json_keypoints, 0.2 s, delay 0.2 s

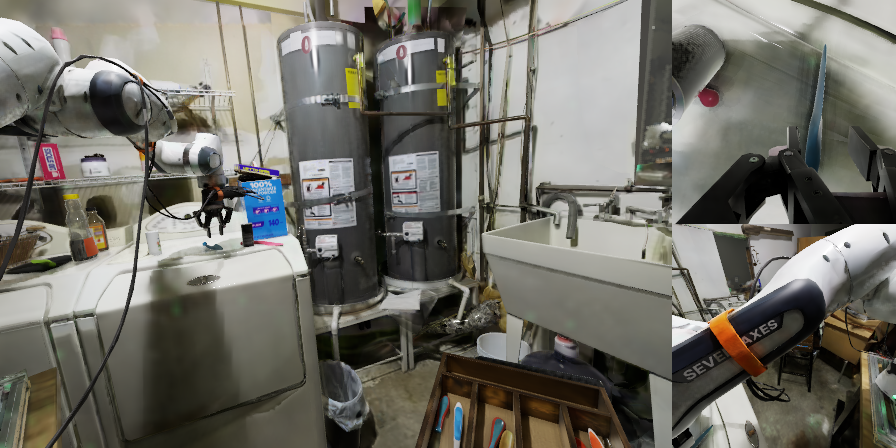R 564 585 68, 0 17 -98, -100 -1 -1, 38. Camera 168 -464 242, 68 71 -16, 71 -70 -7
{"arm": {"points": [563.0, 564.3, 185.8, 592.6, 585.5, 67.8, 534.6, 584.8, 67.4]}}

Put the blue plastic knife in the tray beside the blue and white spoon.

{"arm": {"points": [561.5, 565.4, 186.0, 589.7, 586.6, 67.6, 531.3, 585.6, 68.0]}}
